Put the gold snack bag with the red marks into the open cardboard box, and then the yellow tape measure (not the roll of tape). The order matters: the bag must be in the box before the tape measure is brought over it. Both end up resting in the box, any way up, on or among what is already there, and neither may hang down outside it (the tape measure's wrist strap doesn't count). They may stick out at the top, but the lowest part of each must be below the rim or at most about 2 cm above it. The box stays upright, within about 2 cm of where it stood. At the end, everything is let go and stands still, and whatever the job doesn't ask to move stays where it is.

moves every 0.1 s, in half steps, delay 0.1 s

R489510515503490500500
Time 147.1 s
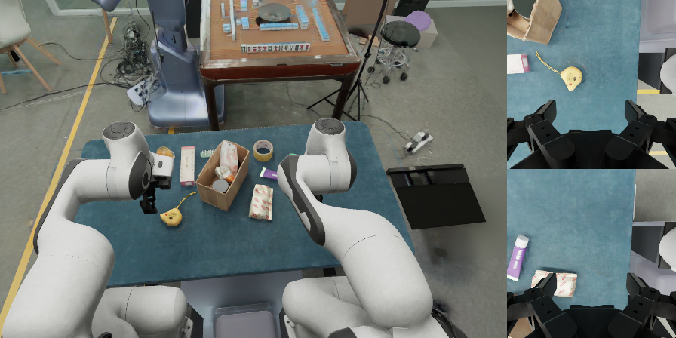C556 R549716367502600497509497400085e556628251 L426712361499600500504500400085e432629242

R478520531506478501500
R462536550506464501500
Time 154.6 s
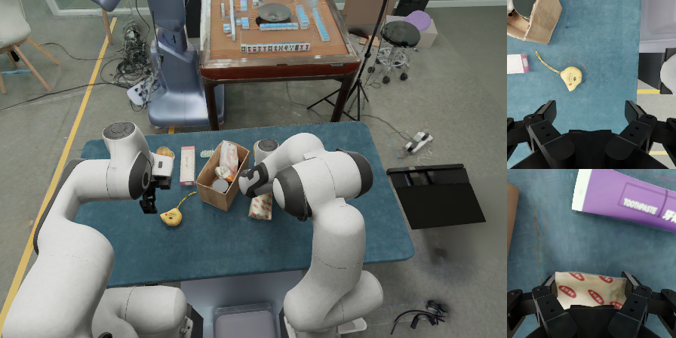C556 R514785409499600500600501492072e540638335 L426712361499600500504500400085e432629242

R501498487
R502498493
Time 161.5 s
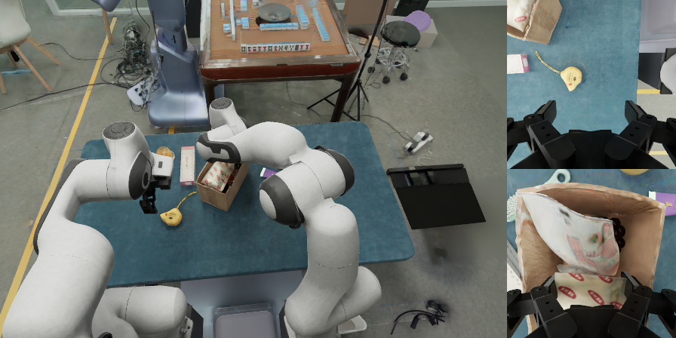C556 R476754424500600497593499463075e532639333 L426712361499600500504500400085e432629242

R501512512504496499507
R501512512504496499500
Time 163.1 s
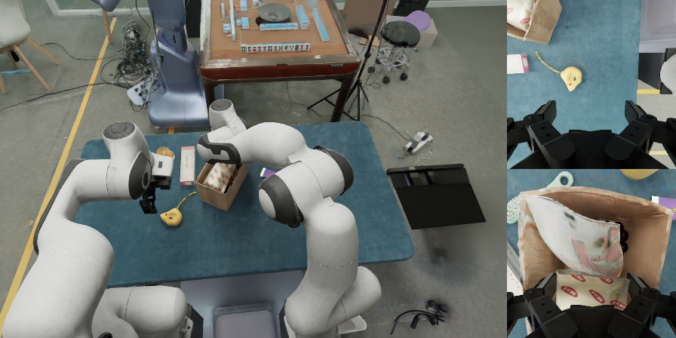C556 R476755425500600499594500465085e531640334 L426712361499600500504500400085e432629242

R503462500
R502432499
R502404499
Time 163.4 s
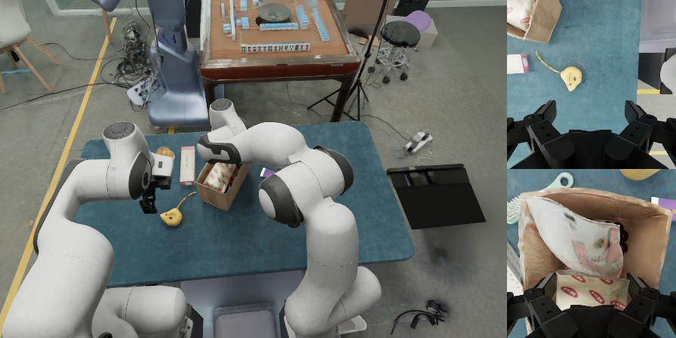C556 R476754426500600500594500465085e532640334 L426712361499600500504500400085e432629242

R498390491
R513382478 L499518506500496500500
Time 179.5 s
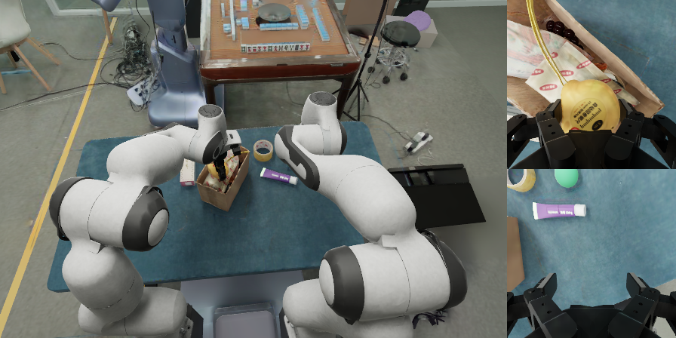C556 R546718395500600500594500465085e557621280 L470745409500600500532500405070e436627310

L506512508498498501512
L506514508
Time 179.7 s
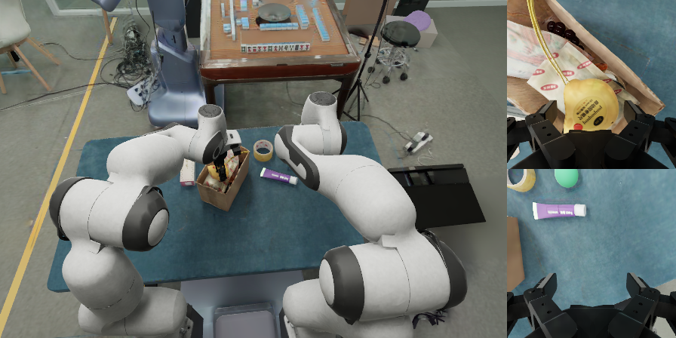C556 R546718395500600500594500465085e557621280 L470745410500600501532500405084e436627310

L506512508
L506508508
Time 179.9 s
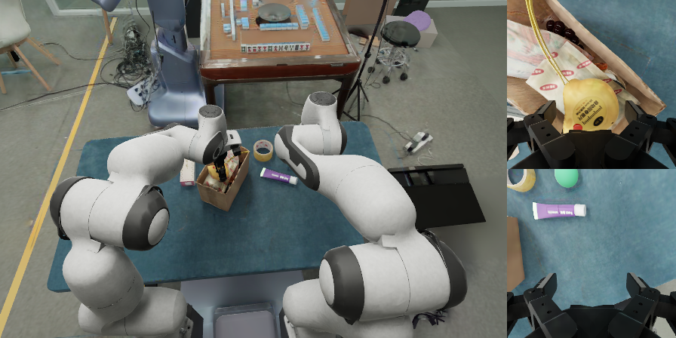C556 R546718395500600500594500465085e557621280 L470746410500600500532500405085e436627310

L506504508
L502500506
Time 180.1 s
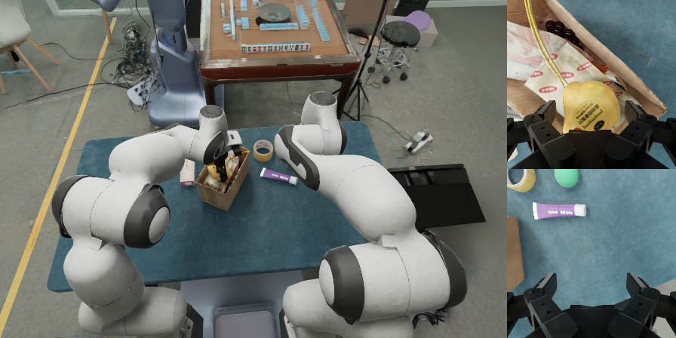C556 R546718395500600500594500465085e557621280 L471747410500600500532500405085e436628311

L500498503
L497496500
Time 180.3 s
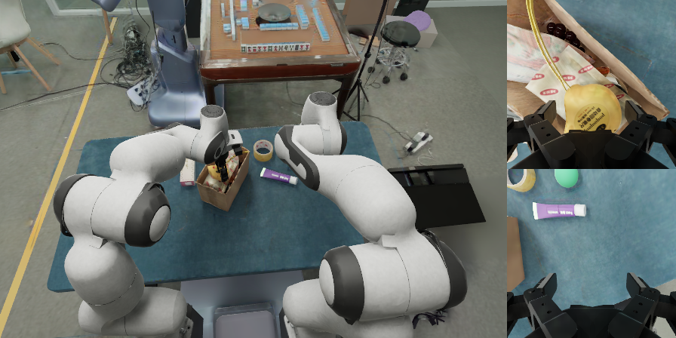C556 R546718395500600500594500465085e557621280 L472747411500600500533500405085e436628312

L496496498
L498472497
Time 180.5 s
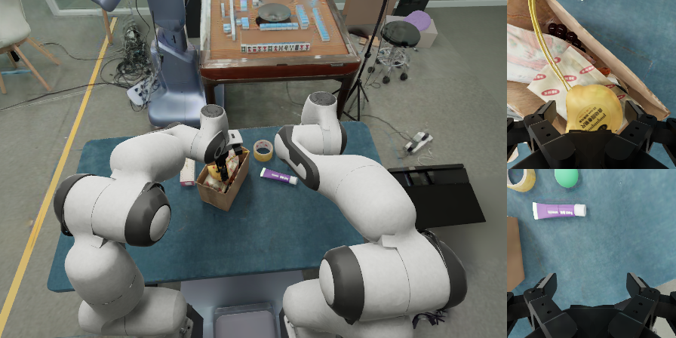C556 R546718395500600500594500465085e557621280 L471747411500600500533500405085e436628312

L498446497
L495404486
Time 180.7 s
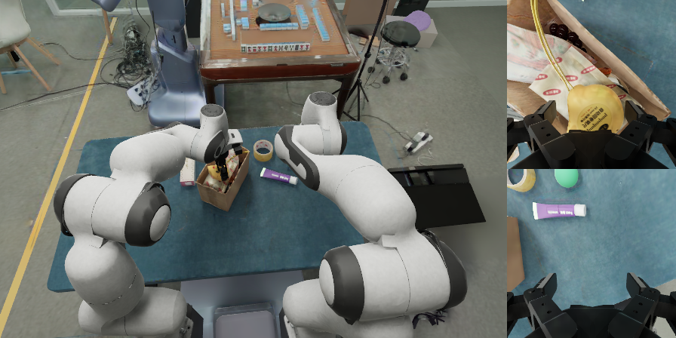C556 R546718395500600500594500465085e557621280 L471746412500600500533500406085e436628312

L491368474
L486354451
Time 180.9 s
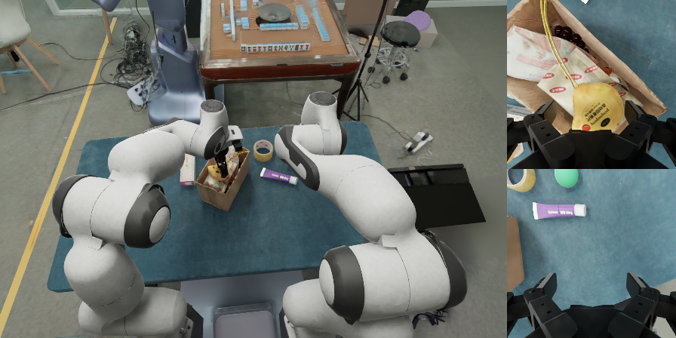C556 R546718395500600500594500465085e557621280 L471741413499600500533501406085e436627310

L485356432
L487400435
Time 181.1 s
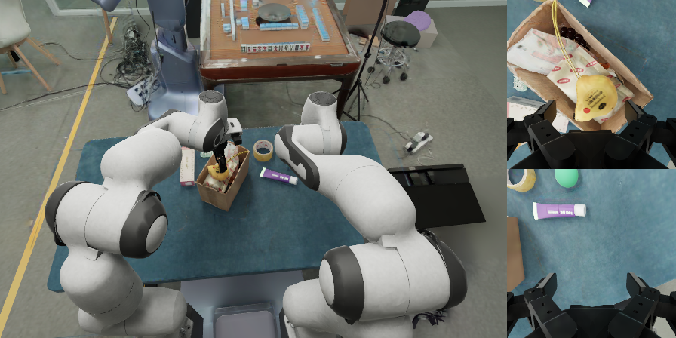C556 R546718395500600500594500465085e557621280 L470730411498600501534501406085e436625305

L491444447
L493482460496504495500
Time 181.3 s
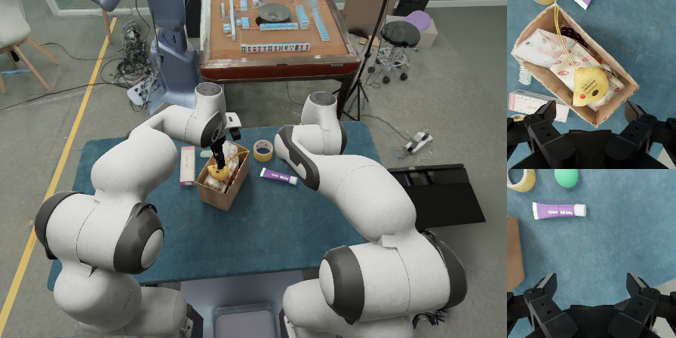C556 R546718395500600500594500465085e557621280 L470721408498600502534502406085e436623298

L496504468495504494500
L499510471495504494500
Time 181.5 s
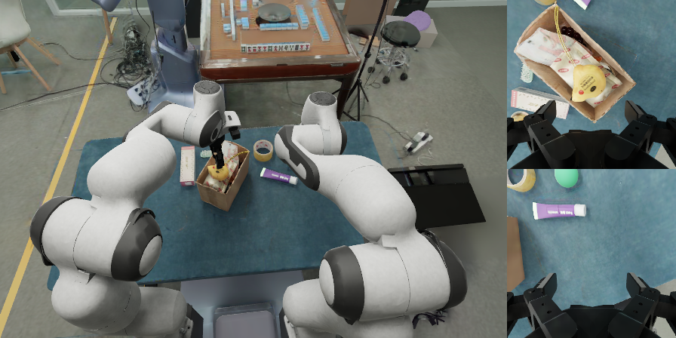C556 R546718395500600500594500465085e557621280 L469720407498600502534502406085e436623296

L499504478
L498494487
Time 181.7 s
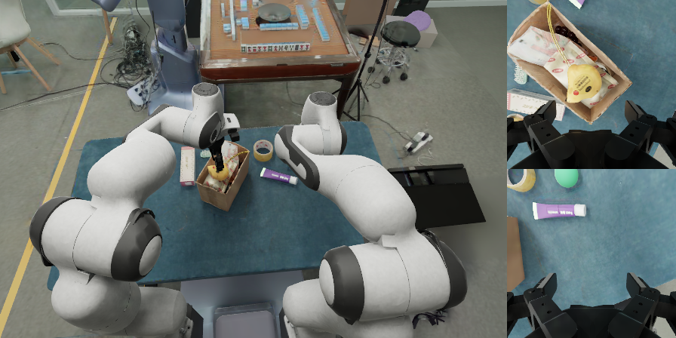C556 R546718395500600500594500465085e557621280 L469721405499600500533500406085e436623296

L498490494
L497490500
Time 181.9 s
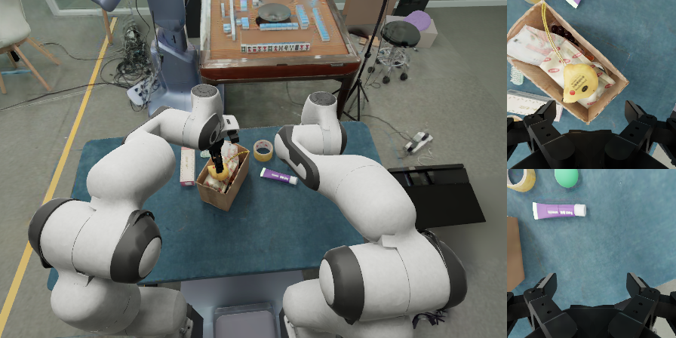C556 R546718395500600500594500465085e557621280 L469721404500600499533499405085e436622295

L498494501
hold
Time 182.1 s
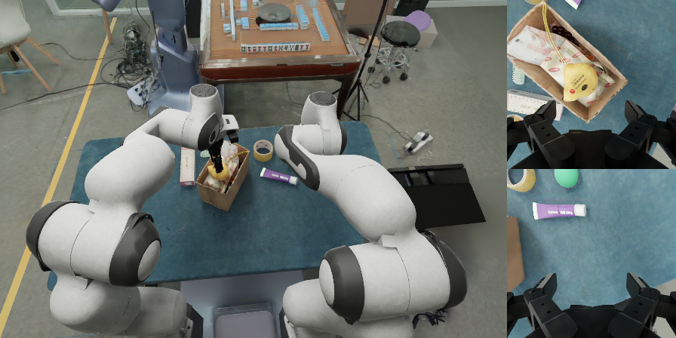C556 R546718395500600500594500465085e557621280 L469720404500600500532500405085e435622294

L502504503
L502506503
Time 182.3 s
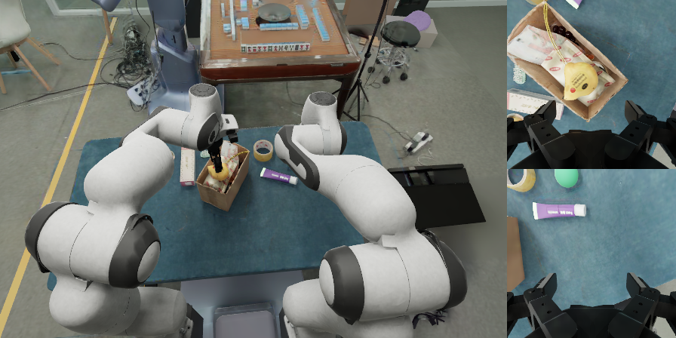C556 R546718395500600500594500465085e557621280 L469720404500600500533500405085e435622293

L502504503
L504504505
L504502505
L504502505
L504502505
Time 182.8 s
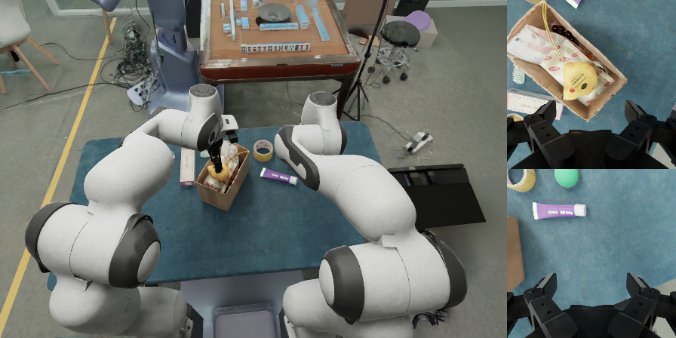C556 R546718395500600500594500465085e557621280 L469720403500600500532500405085e435622293

L502502506
L502502506
L501502504
L501502504
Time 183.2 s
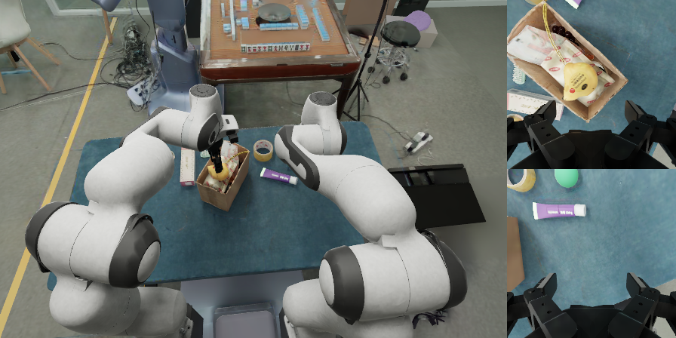C556 R546718395500600500594500465085e557621280 L469720404500600500532500405085e435622293

hold
hold
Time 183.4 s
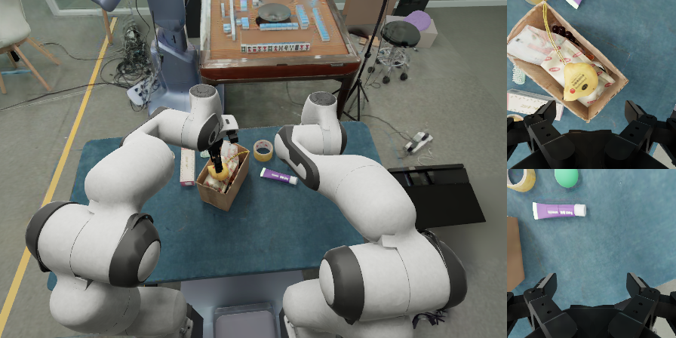C556 R546718395500600500594500465085e557621280 L469721404500600500532500405085e435622294

hold
hold
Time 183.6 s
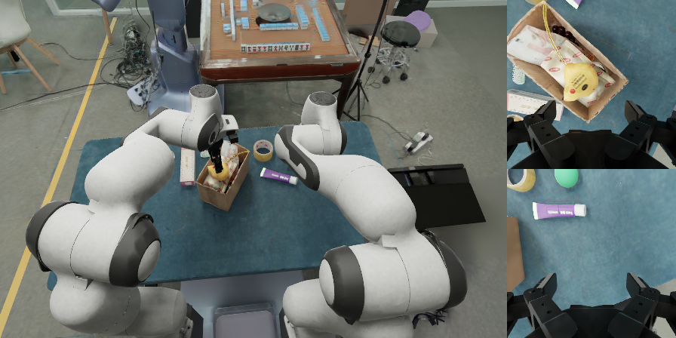C556 R546718395500600500594500465085e557621280 L469721404500600500532500405085e435622294

hold
hold
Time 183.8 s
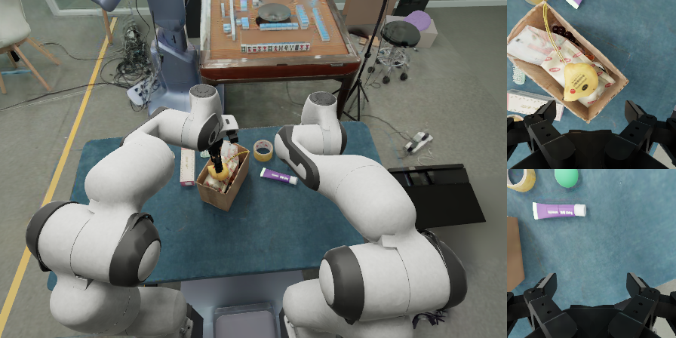C556 R546718395500600500594500465085e557621280 L469721404500600500532500405085e435622294

hold
hold
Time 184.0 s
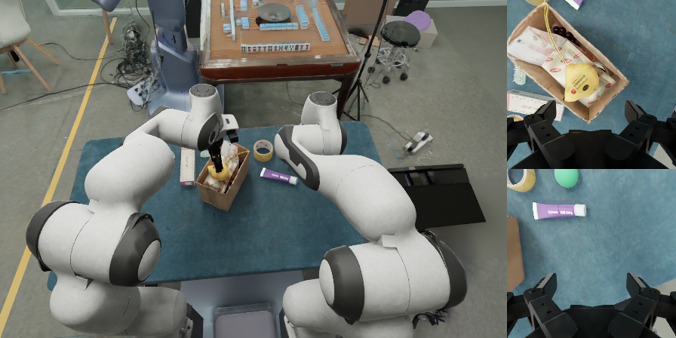C556 R546718395500600500594500465085e557621280 L469720404501600500532500405085e435622294

done
